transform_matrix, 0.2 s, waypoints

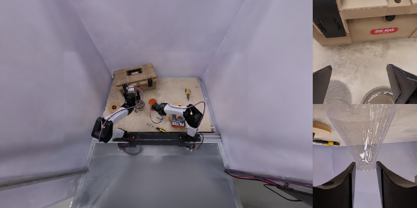R 306 -89 83, 56 -24 -80, 39 92 0, 32. L 377 240 157, 92 19 -33, 20 -98 0, 87. Camera -162 16 961, 48 -1 -88, 0 -100 1
right matrix: -0.733 0.392 0.556 0.306 0.310 0.920 -0.239 -0.089 -0.605 -0.002 -0.796 0.083; gripper: 0.032
left matrix: 0.328 0.200 0.923 0.377 0.063 -0.980 0.190 0.240 0.943 -0.004 -0.334 0.157; gripper: 0.087

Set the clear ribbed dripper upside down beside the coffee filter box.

right matrix: -0.713 0.397 0.578 0.308 0.297 0.917 -0.265 -0.095 -0.635 -0.018 -0.772 0.071; gripper: 0.000
left matrix: 0.325 0.180 0.928 0.380 0.059 -0.984 0.170 0.237 0.944 0.000 -0.331 0.156; gripper: 0.088
